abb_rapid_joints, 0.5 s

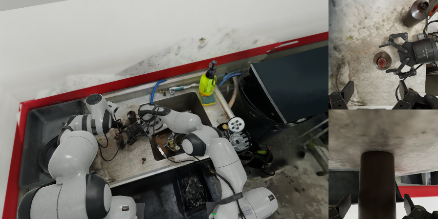R joints 21 70 25 -69 59 120 51, 458 345 76, -47 82 -33, -87 -49 1, 90. L joints 4 -17 4 -148 2 134 -10, 436 348 255, 8 1 -100, 27 -96 1, 80. Camera -93 42 1256, 56 0 -83, -2 -100 -1
T_ROB_R: MoveAbsJ [21.5,69.7,25.1,-69.1,59.0,120.2,51.5], vmax, fine, tool0;
T_ROB_R: g_MoveTo 89.6;
T_ROB_L: MoveAbsJ [3.9,-17.0,3.9,-147.6,2.2,134.2,-10.1], vmax, fine, tool0;
T_ROB_L: g_MoveTo 80.2;

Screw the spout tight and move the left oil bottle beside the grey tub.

T_ROB_R: MoveAbsJ [22.7,68.2,23.8,-70.3,58.6,122.1,52.1], vmax, fine, tool0;
T_ROB_R: g_MoveTo 89.3;
T_ROB_L: MoveAbsJ [3.9,-3.8,3.6,-143.7,0.7,139.0,-13.3], vmax, fine, tool0;
T_ROB_L: g_MoveTo 80.7;
